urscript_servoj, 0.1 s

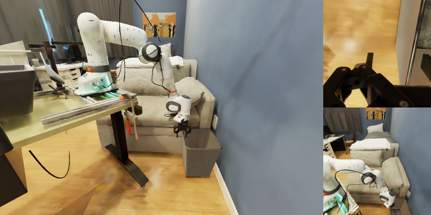R joints -29 99 -9 -68 35 163 75, 410 -357 355, -2 1 -100, 70 -71 -2, 71. Camera -335 -829 991, 67 63 -40, 68 -73 0
servoj([-0.5014, 1.7282, -0.1608, -1.1928, 0.6189, 2.8524, 1.3015])
rq_move(54)

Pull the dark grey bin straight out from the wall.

servoj([-0.5098, 1.7532, -0.1504, -1.1664, 0.6048, 2.8790, 1.3189])
rq_move(55)
